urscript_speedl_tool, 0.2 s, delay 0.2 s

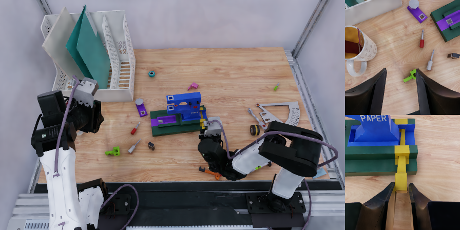R 123 882 463, -11 30 95, 99 -2 12, 16. L -256 682 426, 25 57 78, 94 4 -33, 37. Camera 920, -1 85 53, 100 1 0

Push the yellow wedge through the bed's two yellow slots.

speedl(in_tool([0.000, 0.000, 0.000, 0.00, 0.00, 0.00]), a=5) # right
rq_move(255) # right
speedl(in_tool([0.000, 0.000, 0.000, 0.00, 0.00, 0.00]), a=5) # left
rq_move(146) # left
